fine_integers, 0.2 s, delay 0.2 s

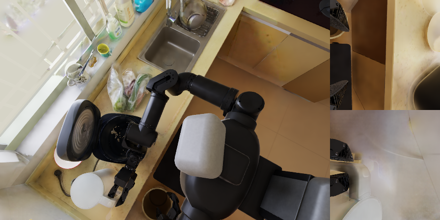R 268 361 227, -4 93 -37, 100 7 6, 21. L 69 284 19, 60 -14 -79, -7 -99 13, 92. Camera 176 61 1050, 13 -22 -97, -86 -50 0
26820,36075,22689,-14008,-15597,-10220,2092,6892,28391,1928,28433,-343,9585,9240

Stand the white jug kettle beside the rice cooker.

26200,36330,22987,-13858,-15679,-10247,0,6881,28392,1929,28427,-344,9601,9240
